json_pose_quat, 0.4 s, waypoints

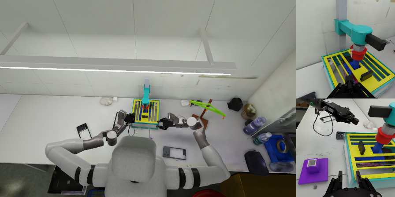R 403 -121 138, 16 87 -46, 99 -13 8, 32. L 460 63 178, 83 -49 -26, -49 -87 6, 0. Camera -126 -46 1235, 57 1 -82, 3 -100 1
{"right": {"position": [0.403, -0.121, 0.138], "rotation": [0.315, -0.630, -0.578, -0.413], "gripper": 0.032}, "left": {"position": [0.460, 0.063, 0.178], "rotation": [0.179, 0.771, -0.185, 0.583], "gripper": 0.000}}

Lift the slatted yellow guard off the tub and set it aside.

{"right": {"position": [0.450, -0.079, 0.146], "rotation": [0.366, -0.607, -0.574, -0.409]}, "left": {"position": [0.451, 0.023, 0.206], "rotation": [0.214, 0.703, -0.211, 0.644]}}
